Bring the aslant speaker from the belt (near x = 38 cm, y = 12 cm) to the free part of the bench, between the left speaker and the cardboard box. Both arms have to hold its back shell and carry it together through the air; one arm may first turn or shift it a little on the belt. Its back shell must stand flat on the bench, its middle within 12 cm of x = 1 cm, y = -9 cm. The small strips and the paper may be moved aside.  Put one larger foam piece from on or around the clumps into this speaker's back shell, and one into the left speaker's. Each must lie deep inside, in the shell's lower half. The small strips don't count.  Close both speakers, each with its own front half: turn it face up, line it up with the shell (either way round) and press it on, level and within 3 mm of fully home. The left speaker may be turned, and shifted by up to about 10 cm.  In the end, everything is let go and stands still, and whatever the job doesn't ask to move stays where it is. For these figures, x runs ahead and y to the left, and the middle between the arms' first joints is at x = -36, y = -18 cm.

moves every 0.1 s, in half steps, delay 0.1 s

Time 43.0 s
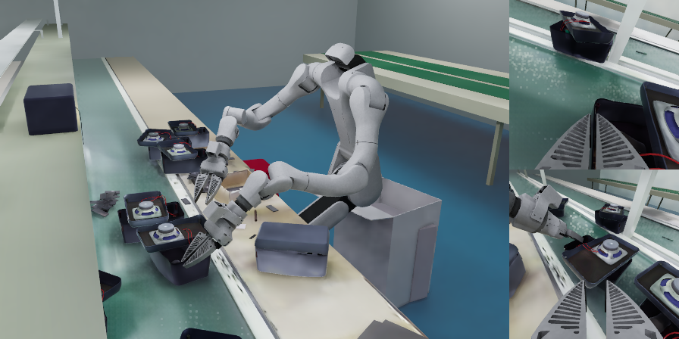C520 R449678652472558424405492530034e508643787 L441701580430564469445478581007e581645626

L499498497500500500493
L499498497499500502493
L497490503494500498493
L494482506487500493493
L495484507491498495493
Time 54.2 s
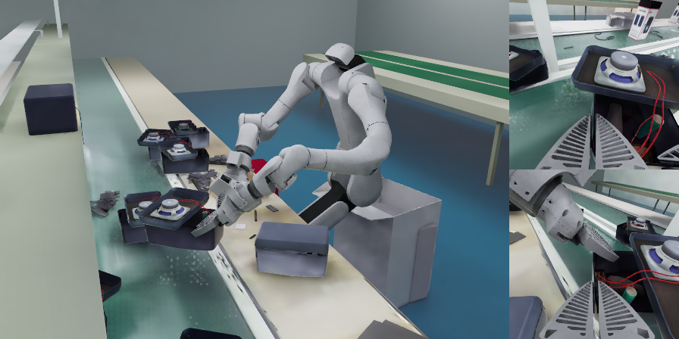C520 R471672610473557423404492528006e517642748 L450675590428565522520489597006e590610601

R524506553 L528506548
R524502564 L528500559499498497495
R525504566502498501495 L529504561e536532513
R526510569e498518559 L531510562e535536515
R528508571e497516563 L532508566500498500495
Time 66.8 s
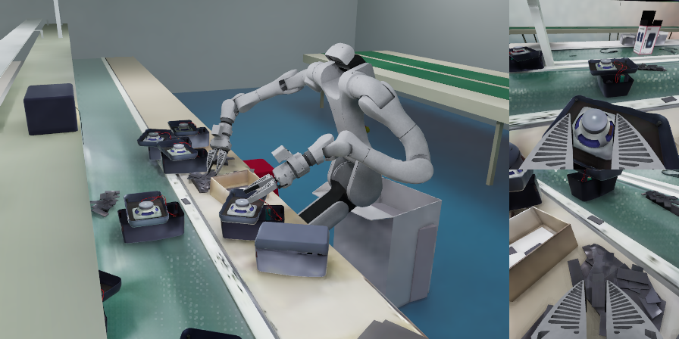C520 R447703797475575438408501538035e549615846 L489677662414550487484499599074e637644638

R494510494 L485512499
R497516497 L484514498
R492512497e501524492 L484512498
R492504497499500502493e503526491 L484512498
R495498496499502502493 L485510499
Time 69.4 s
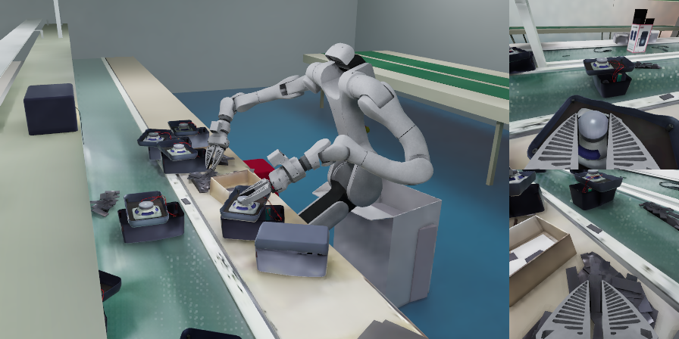C520 R446698796475571434406500535018e549621844 L485680660414550495494499600051e635640632

R508450477489490502490 L518496502500524500490
R513462462489486502490 L519506507501522498490
R518464443486482504490 L516504503501524498490
R521464435483480505490e485492499 L517504500501526498490
R522466433485482505490e485490501 L518506502500526500490
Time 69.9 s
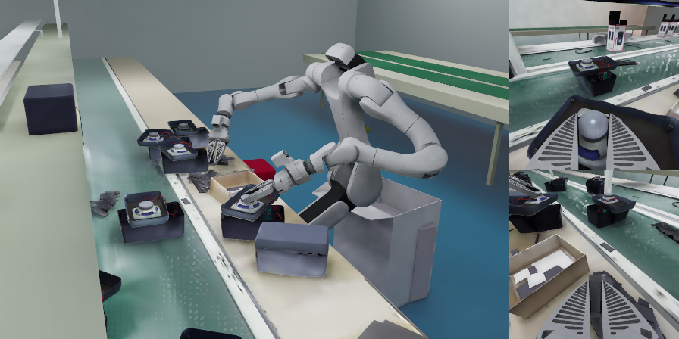C520 R450686784484561423402502522018e547622843 L488678659415550515517499598051e642624623

R525474437488480504490 L518506502500526500490
R529476432487480502490 L517506500500526500490
R520470431488484504490 L515504499500526500490
R521472429490486503490 L513502498498526499490
R525478428493486502490 L514502496498524499490
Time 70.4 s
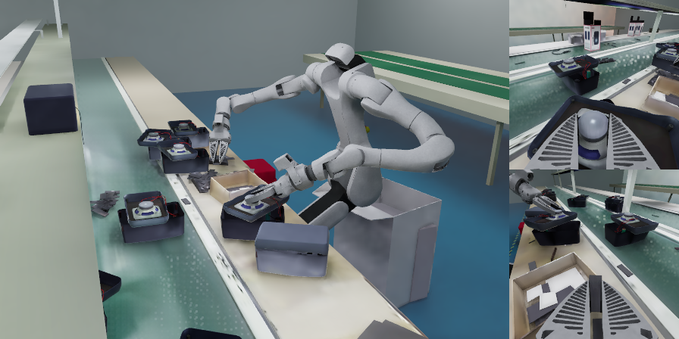C520 R457681769494553416400501508018e544621843 L492678660421550535540498592051e642614618

R525482428495486502490 L514502496498524499490
R526484427496488501490 L514502496498526499490
R525484428496490501490 L512500496497526501490
R525488430497492501490 L508498494497526503490
R527490429500492500490 L508498496499526502490
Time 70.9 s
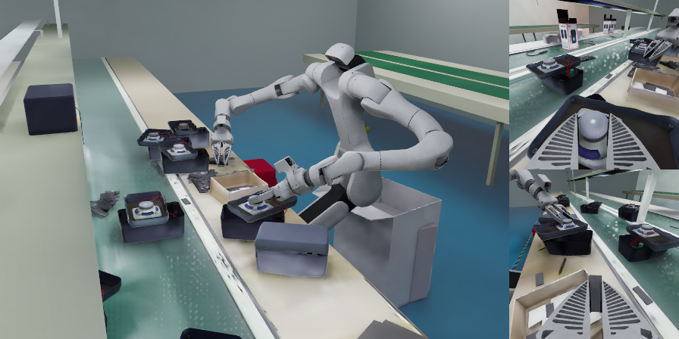C520 R462678753501551414400500499018e543621842 L495679660430550550557498582051e638609613

R529492430501492498490 L510498497499526502490
R529490430500492500490 L510496497497526501490
R527490429500492500490e489518488 L510496497497526501490
R527490429500492500490e489526483 L508496496497526501490
R524486428498492499490 L508496496497526503490
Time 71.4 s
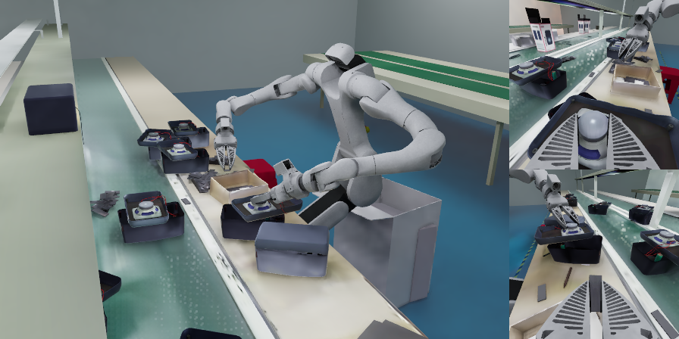C520 R469677736507552415400501492018e540621841 L499679661443550565574497567051e630606608

R524486428499492502490 L508492496499526504490e460506488
R521484429499492502490 L508492496499526502490e462512488
R523484430499492502490e479530476 L502492494499524504490
R521482429499494502490e481538470 L501494492496522505490
R526484427500494500490 L503498492496522505490
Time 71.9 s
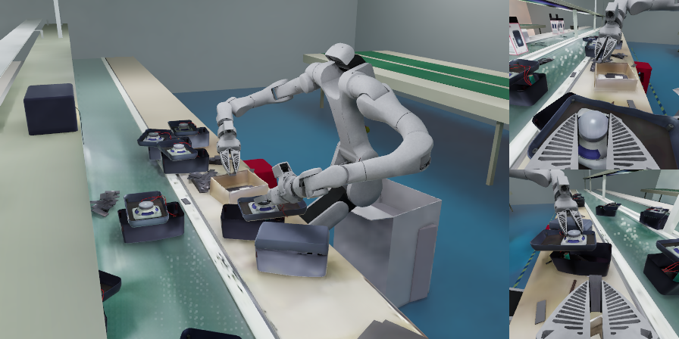C520 R477675717513552416401501485018e535627836 L503680662460549577588497547051e619608605

R524486428499492502490 L498502493497514503490
R519484428499492502490 L490504492499504504490
R519482428499494502490 L496512499
R507484456 L502510501500502500519
R502490484 L502502501500502500519e492496497
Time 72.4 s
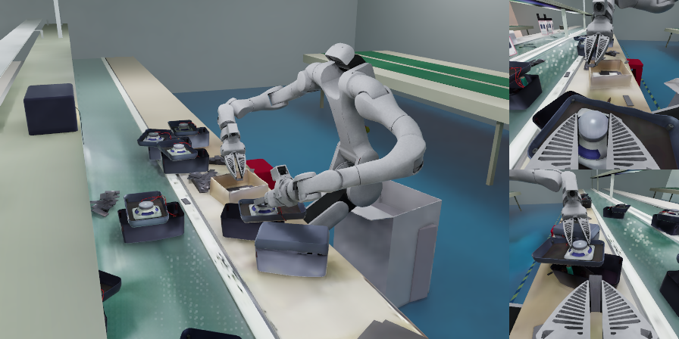C520 R482673703517553417402501480018e529632830 L503682661464549579591499542052e614609604

R501498498 L500500500497502501518
L498500499497502501505
hold
hold
L504502499
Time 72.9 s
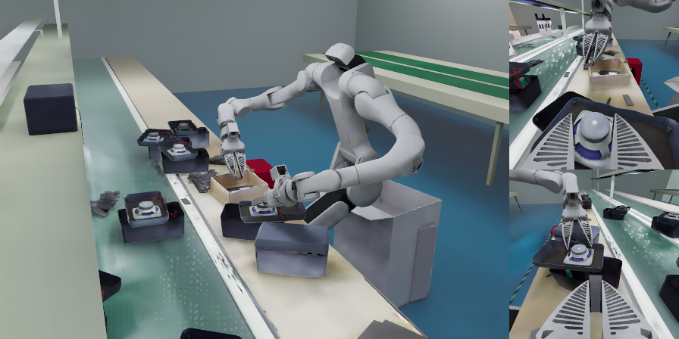C520 R482672702517553417402500480018e528632829 L502682661465550579591499541068e614608604

L509474493499498508500
L514444486496494518500
L523452495497494514500
L550486509497492516500
L557494507493488525500
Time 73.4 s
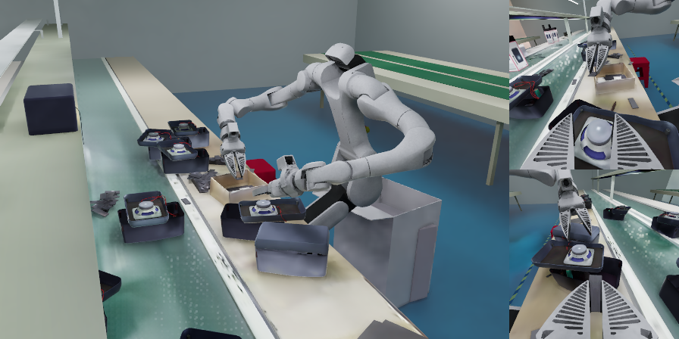C520 R482672701517553417402500480018e528632829 L503669657453547575588516545068e627604608

L574510513493488525500
L571506510491486526500
L563502508489484530500
L561498507489484530500
L557496506487484529500
